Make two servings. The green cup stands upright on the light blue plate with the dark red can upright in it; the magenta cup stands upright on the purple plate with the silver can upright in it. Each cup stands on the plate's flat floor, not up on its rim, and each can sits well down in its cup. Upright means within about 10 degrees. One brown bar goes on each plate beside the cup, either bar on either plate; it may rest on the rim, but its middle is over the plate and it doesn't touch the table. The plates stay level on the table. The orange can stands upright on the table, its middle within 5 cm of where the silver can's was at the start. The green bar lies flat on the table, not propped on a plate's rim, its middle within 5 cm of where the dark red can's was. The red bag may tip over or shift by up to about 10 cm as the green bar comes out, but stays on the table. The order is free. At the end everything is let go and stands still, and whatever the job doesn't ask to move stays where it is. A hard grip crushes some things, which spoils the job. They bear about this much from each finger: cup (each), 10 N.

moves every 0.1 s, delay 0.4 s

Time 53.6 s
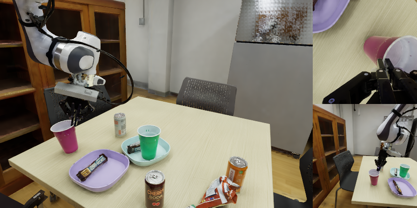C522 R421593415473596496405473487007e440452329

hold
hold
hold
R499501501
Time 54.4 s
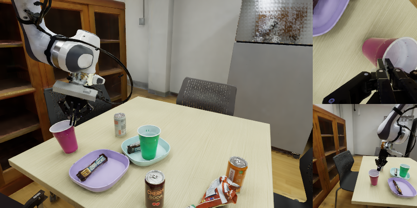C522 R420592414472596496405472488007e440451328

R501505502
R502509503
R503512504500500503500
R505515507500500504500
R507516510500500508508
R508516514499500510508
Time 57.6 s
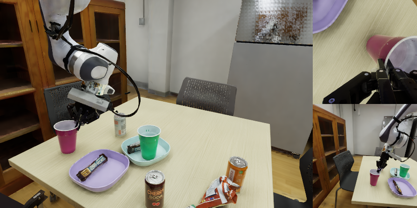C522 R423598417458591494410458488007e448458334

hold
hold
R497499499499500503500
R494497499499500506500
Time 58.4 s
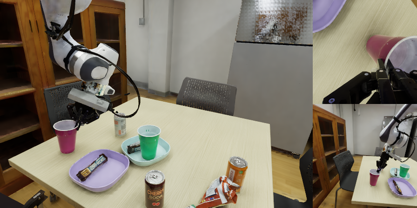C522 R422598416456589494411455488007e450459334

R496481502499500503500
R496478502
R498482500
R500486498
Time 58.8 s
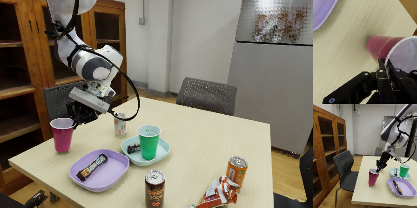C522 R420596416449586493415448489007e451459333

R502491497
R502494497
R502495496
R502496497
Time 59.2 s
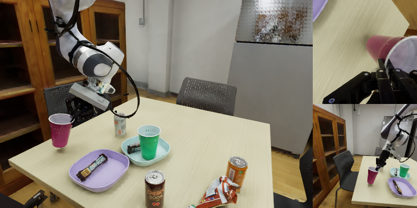C522 R418592417446584493417446488007e452458332

R502497497
R502498497
R501500497
R501501497
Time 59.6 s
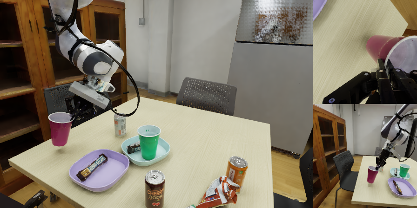C522 R418591417446584493417446488007e451458332

R501502497
R501502499
hold
hold
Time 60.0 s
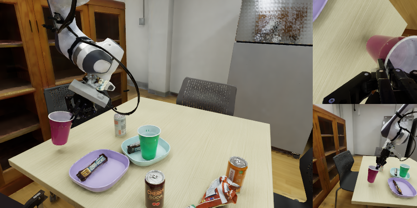C522 R419590417447584493416446489007e451457331

hold
hold
R509495495
R518490489
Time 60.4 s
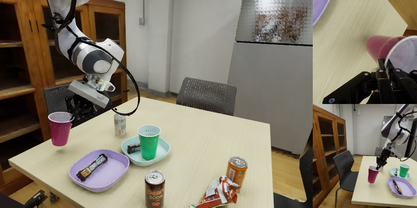C522 R419590416447585493416447489007e451456330

R532483480
R542477473
R549478467
R551481464502499500500
R551488463502498499500
R549493463
R548497463502498499500
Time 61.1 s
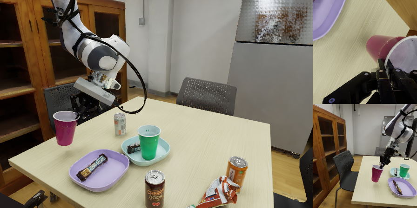C522 R428587412448585492415447491007e451454326

R549499464501497498500
R550501463501497498500
R551501463501496498500
R552501463501496497500
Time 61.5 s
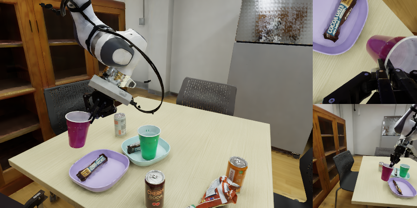C522 R444583402449586494415449491007e451449319

R552502463501496497500
R544511467501496496500
R536521470501496495500
R520530480501496494500
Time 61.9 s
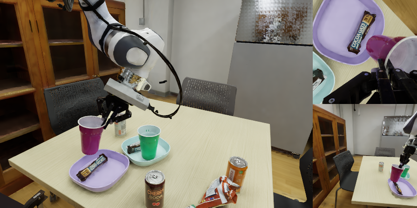C522 R459583392451587495414450492007e452447314

R509537489502496492500
R502536497502496493500
R499533500502496494500
R500527503501496495500
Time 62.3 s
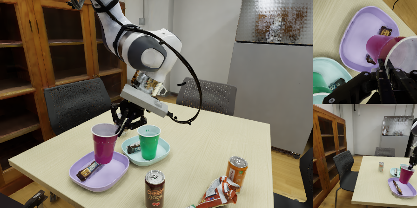C522 R473586382454589495412454492007e454447311

R501522504501496496500
R503516504501497497500
R504513504501498497500
R504511504501498498500
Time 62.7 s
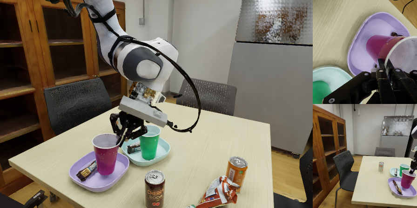C522 R472593380458591495410458491007e455448312

R504510504501498498500
R504510504501498498500
R504510504501498498500
R502509503
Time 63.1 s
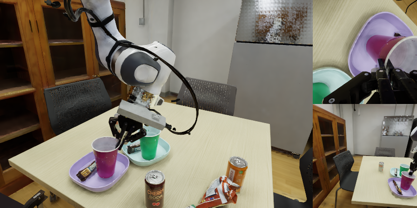C522 R472595380459591495409459490007e456449313

R501507503
R500503503
R500500503
R500499502
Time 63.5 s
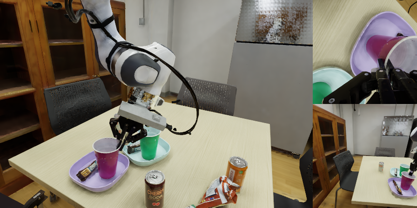C522 R473597380461592495409460489007e456449314

R501499502
R502499501
R502499501
hold
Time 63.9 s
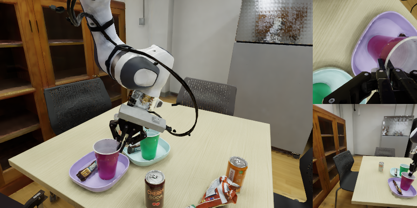C522 R472598381461592495409461488007e457450315

hold
hold
hold
hold
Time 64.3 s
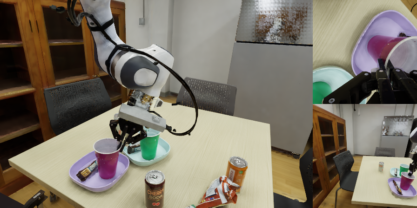C522 R472598381461592495409461488007e457450315

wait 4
R499499500500499500515
R499499500500499500515
R499499500500500500513
R499499499500500500505
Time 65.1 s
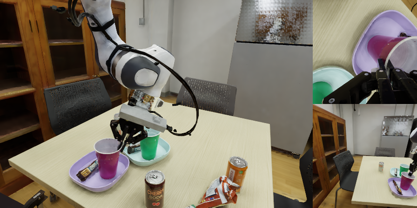C522 R473598381461592495409461488007e457450315

hold
hold
hold
hold
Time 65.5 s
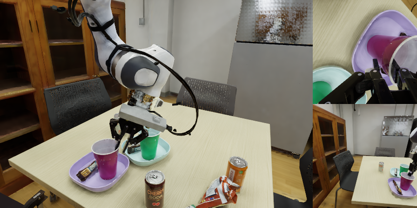C522 R473598381461592495409461488022e457449314

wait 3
R502488498
R505476498500501499500
R517471486500507495500
R529470475501513490500
R541478456500521484540
R549487442499527480540
R549494438498528477540
R546497440497527477540
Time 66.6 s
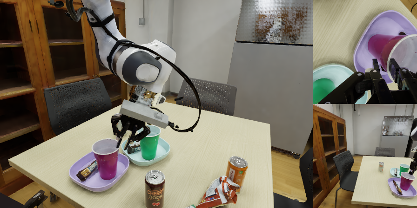C522 R477593380464593497407464491022e454447311

R538497450497523480540
R532497458497520483532
R525497469498516486524
R521497476499514488515
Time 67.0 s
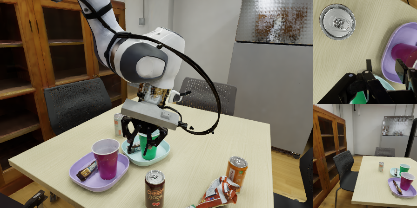C522 R491590366479598501403479513046e449443304

R512497485500509492507
R506497492501506495500
R503497497501503496500
R502497499502502496500
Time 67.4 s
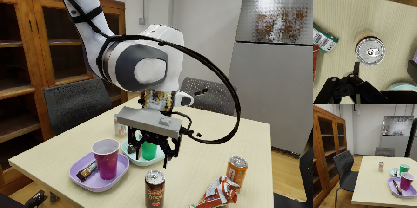C522 R501590354494600499405494532079e446441299

R502498499502501497500
R501498499502501497500
R501498498
R500498499
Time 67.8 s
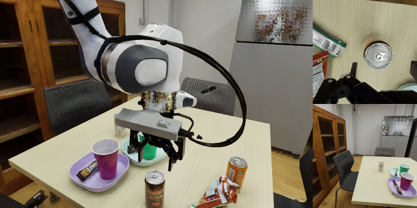C522 R503590351497600498407498537082e445440298

hold
hold
hold
hold
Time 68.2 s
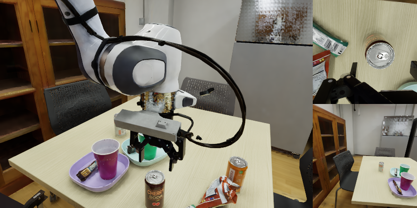C522 R503590351499600500407499538082e445440298

hold
hold
hold
hold
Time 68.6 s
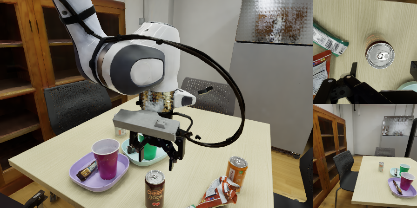C522 R503589351500600500408500538082e444440297

R501510500
R501520501
R500530501
R500537502
R500537502
R501533502
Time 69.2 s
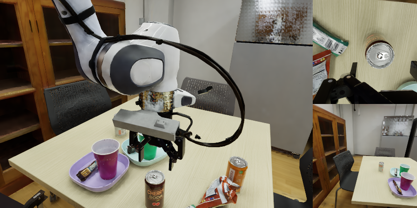C522 R503590351500600500407500538082e444440298

R502523503499500501460
R504514504499500501460
R505507505500501501460
R505504506500501500460
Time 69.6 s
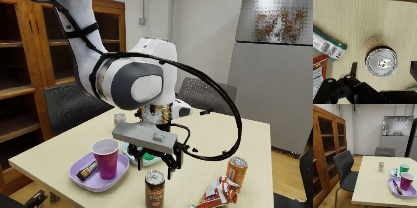C522 R502597350501600500407501538082e450442301

R505504505500501500460
R504504504500500501460
R504504504500500501460
R503504503500500501460
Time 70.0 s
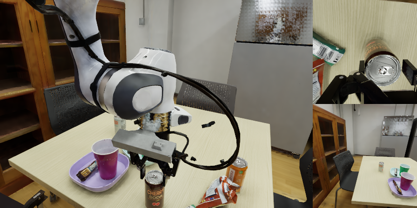C522 R502601350500600500407500538059e453444303

R501504501
R500504500
R500500500500500500490
hold
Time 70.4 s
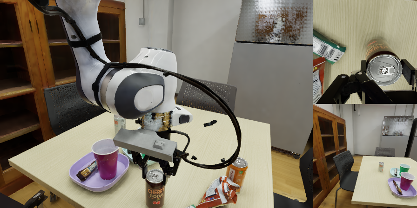C522 R503601351501600500408501538057e454444304

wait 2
R500487500
R500473500
R499448507
R496424513
R492410529
R488406542
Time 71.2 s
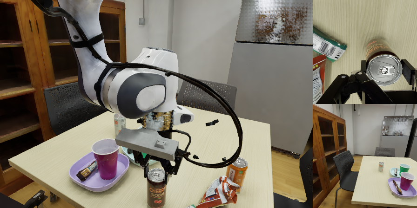C522 R504601352501600500408501538057e452444303

R482419558
R480435569
R479452577
R481463582499501503490
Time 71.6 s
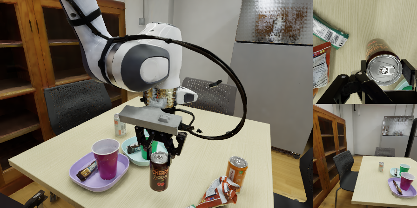C522 R505583359501600500408501539057e444440299

R485471579499501504490
R489476576498501504490
R493488563498500503490
R495498553497500502490
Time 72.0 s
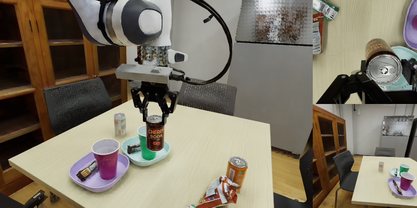C522 R500566381503600502407502538057e439439299

R497508533497500501490
R498514519497500501490
R499508507
R500500503
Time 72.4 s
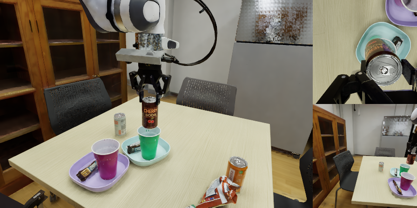C522 R497562400501600502407500538057e443442306

R500493502
R500489501
R500488500
R499489500
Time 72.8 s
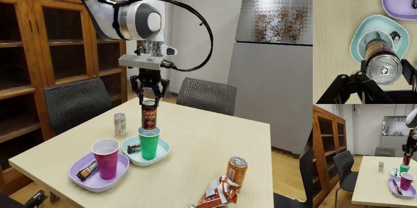C522 R496568406499600500408499538057e448446313

R499490499
R498492497
R497493496
R498495495
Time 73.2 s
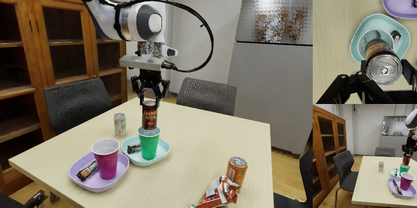C522 R497568407499600500408499538057e449446313

R499498496
R499500497
R500502498
R500502498
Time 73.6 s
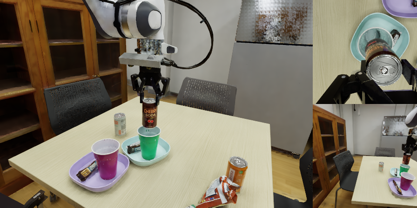C522 R497566407500600500407500538057e448446313

R500502498
R500502498
R500502499
hold
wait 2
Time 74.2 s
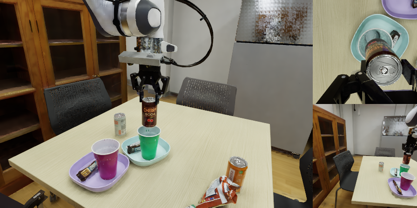C522 R497565407500600499407500538057e448445312

hold
R500509501
R500519501
R500532501
R501544503
R502552504
R503555505
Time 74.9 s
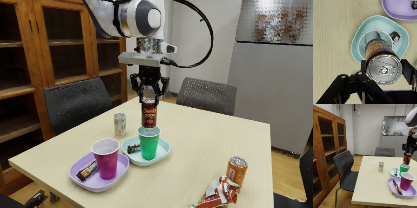C522 R496566406500600499407500538057e448445313

R504552506
R505547506
R504538507
R504531507
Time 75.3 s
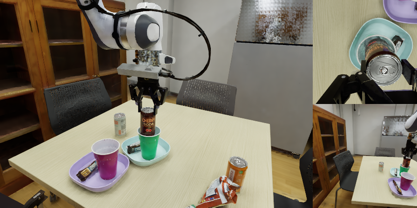C522 R495578405500600498407500537057e452448316

R503520507
R503512507
R504507507
R504505507
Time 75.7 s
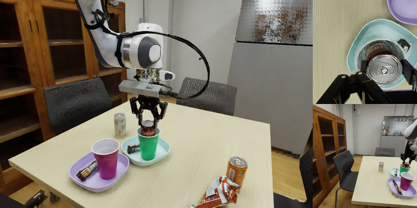C522 R496590405499600499407499538057e456452320

R504504507
R503505506
R502504505
R502503504
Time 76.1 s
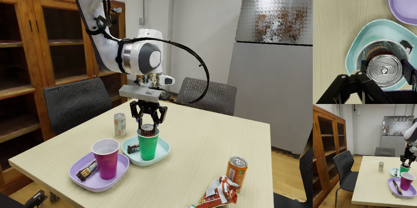C522 R496592405499600499407499538057e457453321

R502502503
R502500501
hold
hold
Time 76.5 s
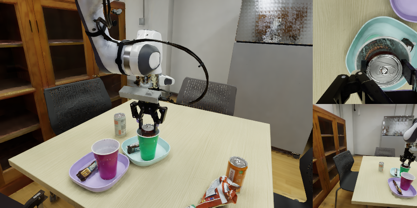C522 R496593406500600500407500538057e457454322

hold
hold
hold
hold
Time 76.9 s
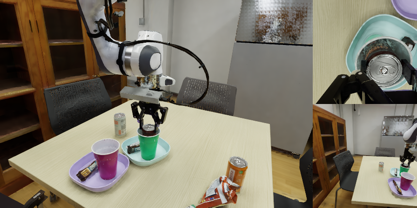C522 R497593406500600500407500538057e458454323

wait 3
R499499499500500500518
R499499499500500500518
R499499499500500500518
R499499499500500500512
hold
R498501498
R498501498
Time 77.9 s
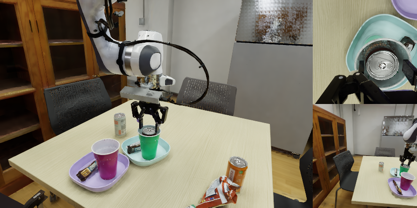C522 R497593407500600500408500538066e458454323

R498501498
R498501498
R499501498
R499501498
R499501498
R496493503
R492484508
R479483525500500500507
R467485539499500500507
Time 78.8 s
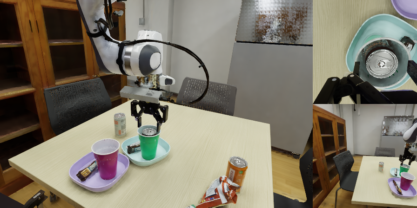C522 R496593406500600500407500538075e457454323

R456488553499501501506
R449492564
R448497569
R450501572
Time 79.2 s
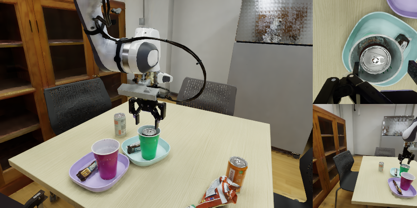C522 R493590410500600501407500538079e456454323

R456504569
R461506565
R468508557
R473509550
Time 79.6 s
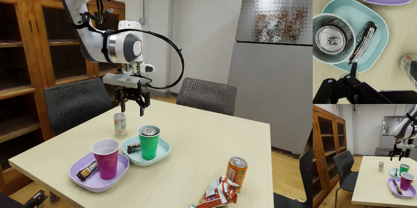C522 R477585426500600502407500538082e451455328

R483516537
R491521527
R498520517
R502515511
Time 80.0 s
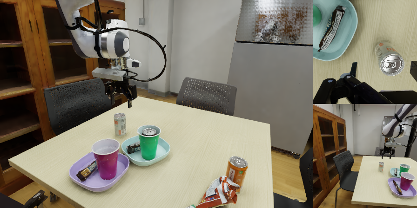C522 R462584444500600502407499538082e449462338

R503510508
R503506507
R503505506
R503505505
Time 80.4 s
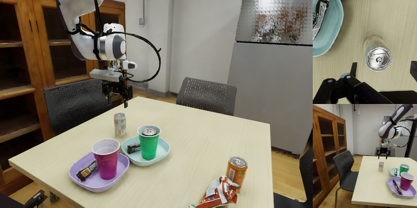C522 R459588449499600502408499538082e448467342

R502505505
R501505504
R500503503
hold
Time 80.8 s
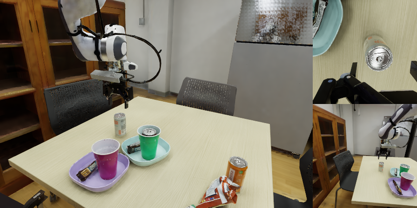C522 R460589449499600501408499538082e449468343

hold
R500498499
R500498498
R500499498
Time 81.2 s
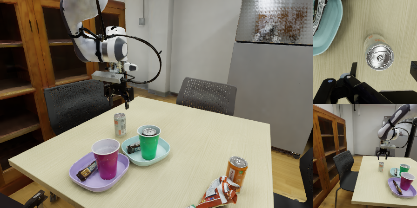C522 R460590450500600500408500538082e449470345

R500499498
R500499498
R500499498
R500499498
R499499498
R500508498
R500516499499499499500
R500526500
R499534502
R498534505
R499530509
